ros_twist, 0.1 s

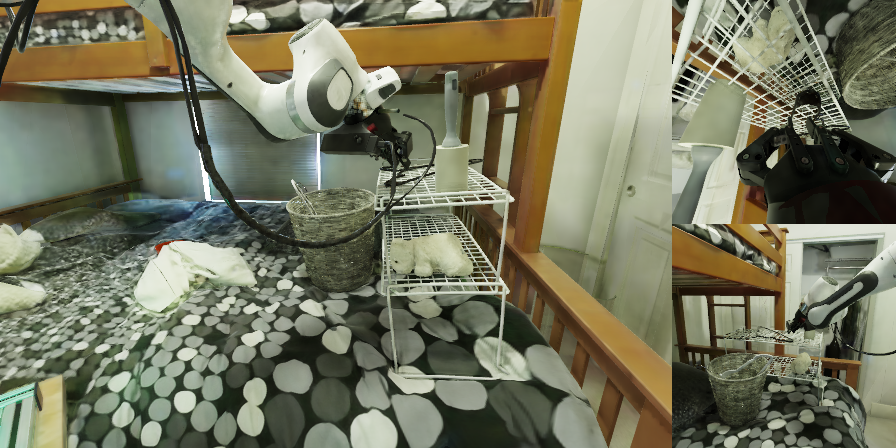R 800 49 406, 72 1 -69, -7 100 -6, 29. Camera 217 -476 507, 57 76 -30, 80 -61 -1

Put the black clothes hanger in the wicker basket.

twist: {linear: {x: 0.007, y: -0.002, z: -0.002}, angular: {x: -0.01, y: -0.02, z: 0.01}}
gripper: {position: 0.029}
